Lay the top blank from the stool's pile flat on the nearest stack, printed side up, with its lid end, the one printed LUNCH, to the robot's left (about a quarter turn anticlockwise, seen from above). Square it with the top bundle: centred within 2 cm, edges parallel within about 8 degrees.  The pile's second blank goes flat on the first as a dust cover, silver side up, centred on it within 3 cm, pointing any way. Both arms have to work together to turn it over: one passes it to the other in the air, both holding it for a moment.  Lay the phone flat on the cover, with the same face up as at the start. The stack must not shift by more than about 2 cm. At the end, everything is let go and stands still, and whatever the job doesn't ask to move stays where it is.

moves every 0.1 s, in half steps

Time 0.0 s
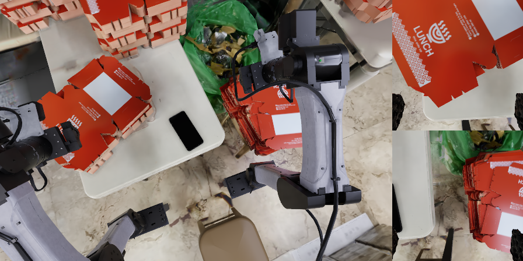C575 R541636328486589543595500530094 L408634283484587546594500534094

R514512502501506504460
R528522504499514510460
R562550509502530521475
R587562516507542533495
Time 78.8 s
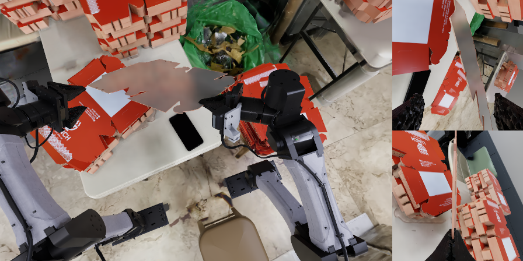C575 R500624304407525529499423563001 L421632312545563564525423558060

R505464512522510502500 L527476574509486436500
R504472507516506502500 L540500580507492452500
R503482503510504503500 L547520577505496468500
R502492501 L552526574505500481500
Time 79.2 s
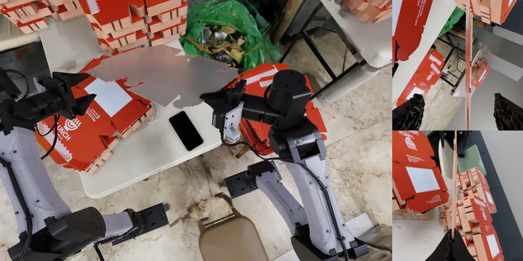C575 R500620306408521534501417556001 L426633322552552568505419558060

L540520565506500487500
R500504500 L528518557506498493500
R498506499 L513514543505498495500
R498506499 L504516530
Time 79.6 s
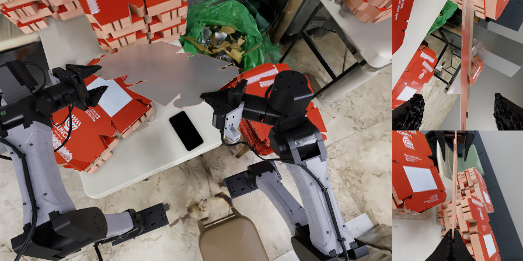C575 R500620306408521534502417555001 L432634328555547569502417555060

R500506500 L497516520
R500506500 L498516516
R500506500 L499518512
R500506500 L499518512
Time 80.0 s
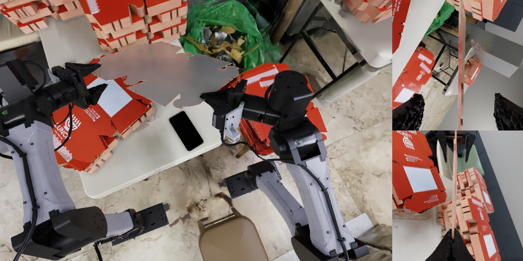C575 R500620306408521534502417555001 L431634329554546570501416554060

R500506500 L499516510
R500506500 L500510506
R500506500 L501504502
R500506500
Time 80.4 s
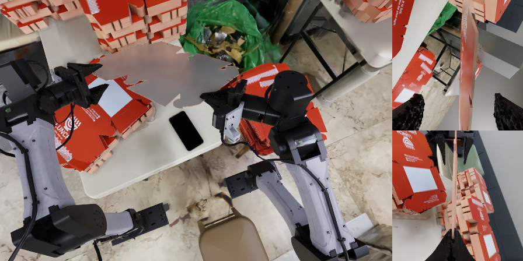C575 R500620306408521534502417555001 L431636330554547570501417556060

R500506500
R500506500
R500506500
R498506499
R498506499
R500506500
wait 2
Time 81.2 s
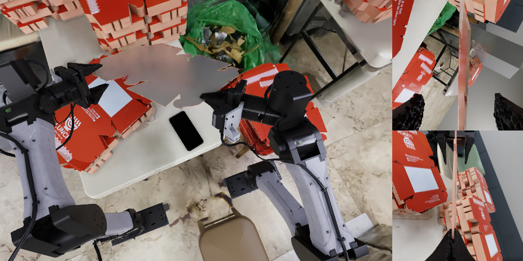C575 R500620306408521534502417556001 L431636330554547570501417556060

hold
hold
L501500498500500500460
L501500498498500499460
L501500498498500499460
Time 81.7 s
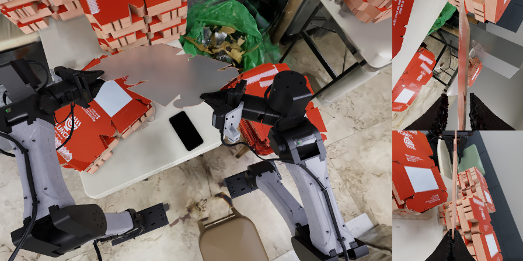C575 R500620306408521534502417556001 L431636330554547570501417556013

L501500498500500500479
L501500498500500500495
hold
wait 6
R501498498500498500540
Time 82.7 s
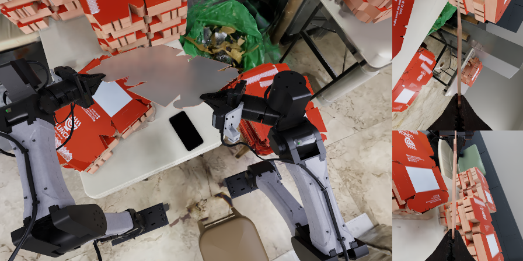C575 R500621306408521534502418557001 L431636330554547570501417556001

R501498498500498500540
R503496497500500500540
R509496498502502499540 L500494500
R527492493501502498540 L500494500
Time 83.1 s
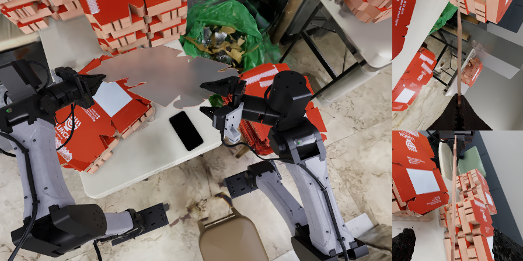C575 R500620305408521533501418557073 L431637330554547569501417556002

R545490486501502498528 L500494500
R561488473499500498512 L500494500
R564484455497496497505 L500494500
R538532446477504494500 L490490491502496499500
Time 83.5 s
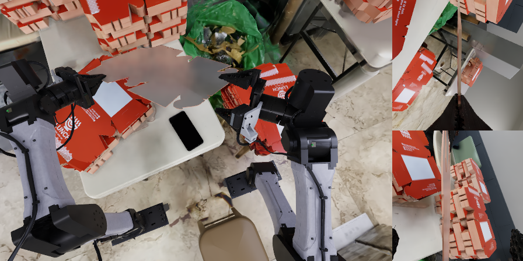C575 R512618306411522540505416555093 L431637330554547569501417556001

R508582440456512494500 L478484482502492499500
R489628458437524495500 L448476455508482494500
R494644486427542494500 L425464427513474491500
R498636522426560496500 L406460406519468491500
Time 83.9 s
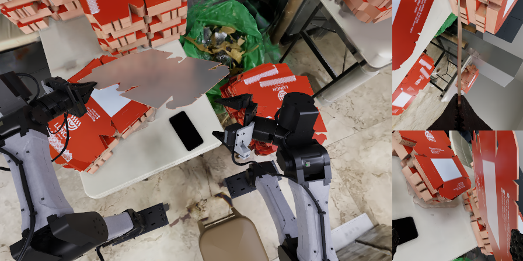C575 R508635296413533536504433574093 L422637323547547575493418556001

R500626554430572497500 L407454402525470492500
R496610567437580501500 L417472401528474495500
R492596575445586506500 L423490402530478498500
R480588571450590509500 L425508405530480504500
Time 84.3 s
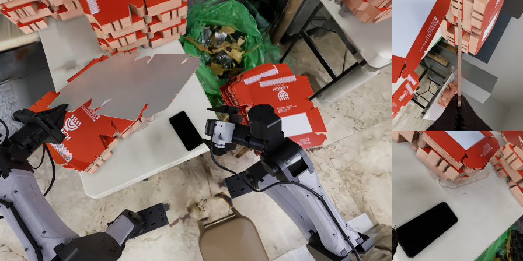C575 R503655298424550540522461590093 L406637305531539587479414546001

R471586567453592512500 L424514407534482511500
R466586557457592513500 L419522418537486523500
R466586549463594515500 L417528425540490530500
R473578538471592517500 L405530453541500540500
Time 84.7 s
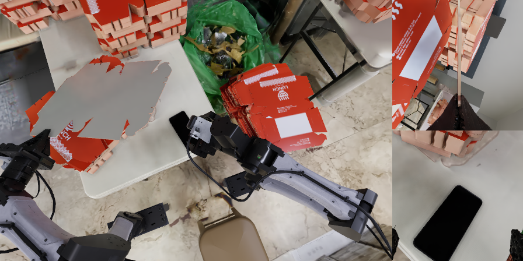C575 R496671298437563545545483588093 L392644292517531593475410535001

R476572529478590519500 L397530476541506547500
R487558523486582519500 L392532516541514548500
R494548521492574521500 L396534540539520548500
R502534521497566520500 L418524556533522544500
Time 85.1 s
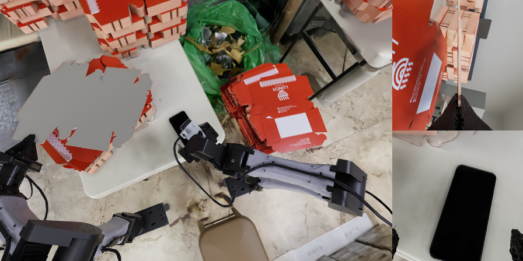C575 R491686296452570552570495571093 L375654291512520597490403521001

R507530519500558516500 L434512561530522541500
R509514519505544514500 L460504549525520536500
R513504522508532508500 L478508535521516529500
R514494525511522505500 L491518516516512519500
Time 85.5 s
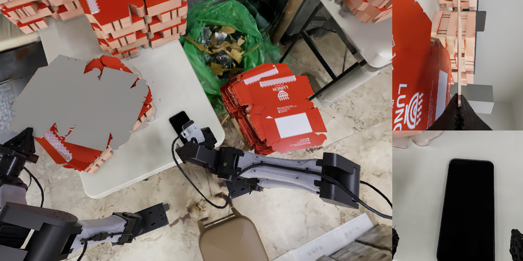C575 R490691296457570557582502558093 L366661298517513598504401513001

R513494520510516501500 L496526507511508511500
R514498518511514499500 L503532503509508505500
R514498518511512497500 L508538502506508502500
R512500516509510496500 L508530500504506499500
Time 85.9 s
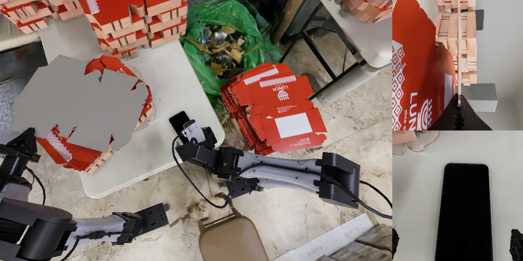C575 R491690297459568561584503554093 L365665299517511598510401509001

R509500511507508498500 L508518500504506499500
R507498506504504499500 L508510500504506499500
R503498503 L508508500502506499500
L508510500501506496500
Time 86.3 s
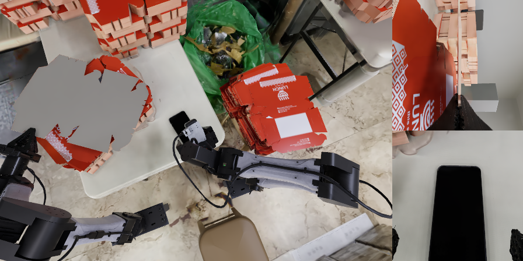C575 R492690299461567563586501552093 L365665299517510598511401508001

L508512500501506496500
L508512500501506496500
L506510500
L504504499
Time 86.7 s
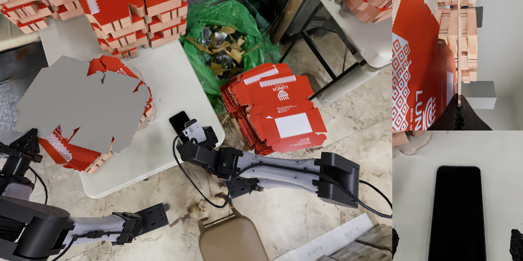C575 R492690299461567564586500551093 L365666299519509598509401508001

hold
hold
hold
hold
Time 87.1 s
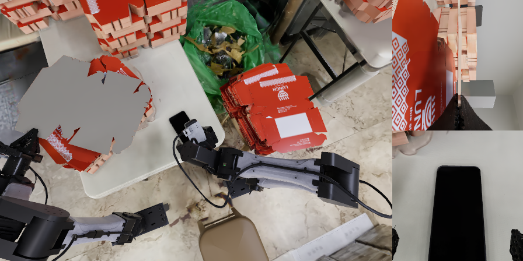C575 R492690299461567564586500551093 L366666299520509598509401507001

R496508505 L500502500493500502526
R492516512 L500502500486500505526
R482536526 L498502501476498504517
R476556541 L493496502471498509500
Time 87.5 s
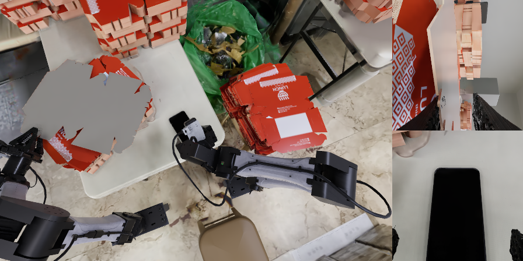C575 R491693301463567565587500550093 L366668299522514597510401512026

R472562542 L494500500462496508500
R465554538499494504500 L497508495456494509500
R463540527502492509500 L503520490450494509500
R466534518502492509500 L503528488446494508500
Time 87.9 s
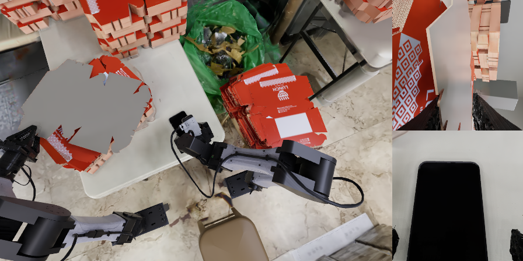C575 R489703307465568564587498549093 L365668300520531593515405528026

R475532508502494509500 L504532486442494509500
R480530505500494506500 L500534485439494510500
R487526503500496506500 L500530484453496506500
R489524501498496506500 L498524483468496504500
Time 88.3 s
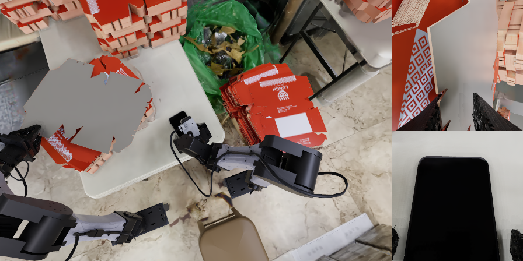C575 R488708308464567565587499550093 L366671301518551584520414547026

R489516501499496504500 L495520474478496498500
R492510500 L491514471484496500500
R494508500 L486508453488496499500
R496508499 L482502439491496502500
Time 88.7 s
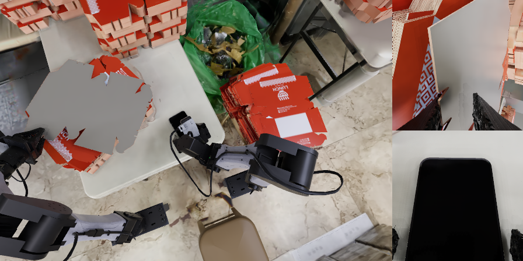C575 R487708308462566565587500550093 L367673298519555582520417551026

R499510498 L475500416492496500500
R499512498496496499500 L476498404494496500500
R501512498 L484476415
R501508498 L493454428
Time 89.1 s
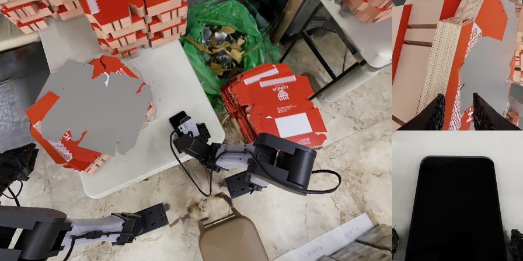C575 R487709308462566564586500551093 L362673285514557581520418554026

R499504498 L500436448
L507432458498504493500
L515454469498502491500
L517476478497502489500
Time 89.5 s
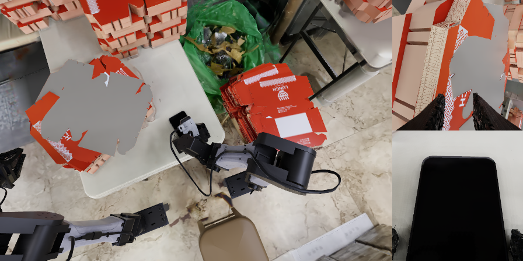C575 R486709308461566564586501551093 L360665280514558581524419554026

L517490484497500487500
R502502499 L511488489499500489500
L507488489498498491500
R502502499 L505486491500498492500
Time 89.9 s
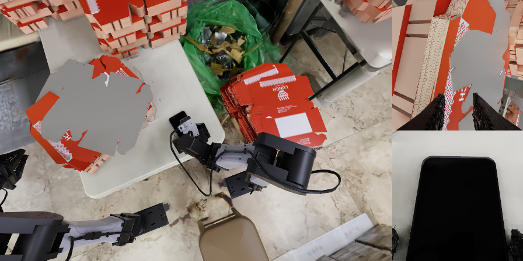C575 R486709308461566564586501551093 L361665279516558580522419554026

L505488491500498494500
R502502499 L504492495
L505498497
hold
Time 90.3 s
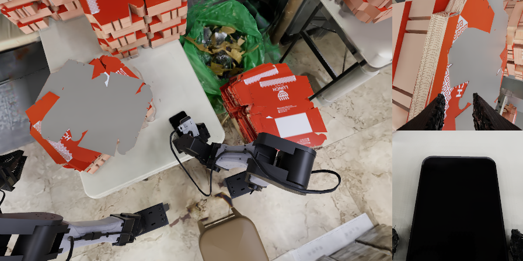C575 R486709308461566564586501551093 L362664278517558580520418554026

hold
hold
hold
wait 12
R502500499499500498467
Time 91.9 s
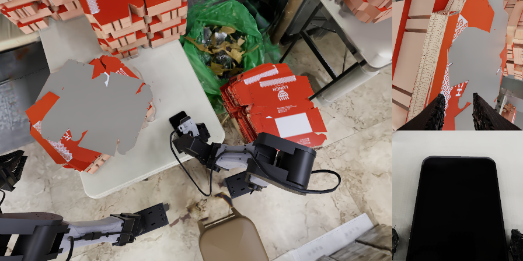C575 R486709308461566564586501551093 L362664278517557580519418554026

R502500499499500498467
R501500498498500499481
R498496499500500500484
R498496499500500500484
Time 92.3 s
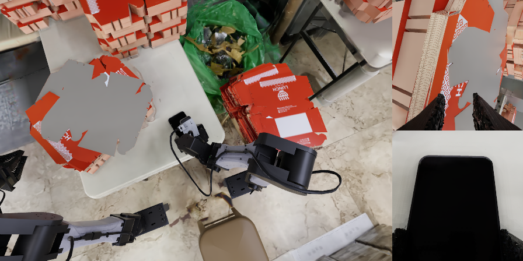C575 R487709308461567564586501552077 L362664278517557580519418554026

R498496499500500500484
R498482501
R498466501
R493422502
